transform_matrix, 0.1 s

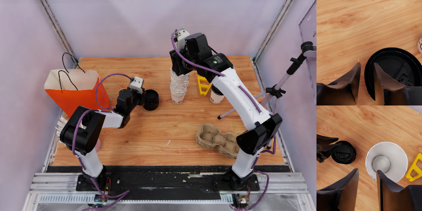R 409 -45 317, 69 45 -57, 55 -84 0, 27. L 433 119 97, 89 -39 -25, -40 -92 1, 20. Camera -166 22 945, 52 2 -85, 0 -100 -2
right matrix: 0.474 0.547 0.690 0.409 0.313 -0.837 0.448 -0.045 0.823 0.003 -0.568 0.317; gripper: 0.027
left matrix: 0.227 -0.403 0.887 0.433 -0.094 -0.915 -0.392 0.119 0.969 0.006 -0.245 0.097; gripper: 0.020

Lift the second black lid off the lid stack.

right matrix: 0.486 0.547 0.682 0.410 0.319 -0.837 0.444 -0.044 0.814 0.002 -0.581 0.312; gripper: 0.026
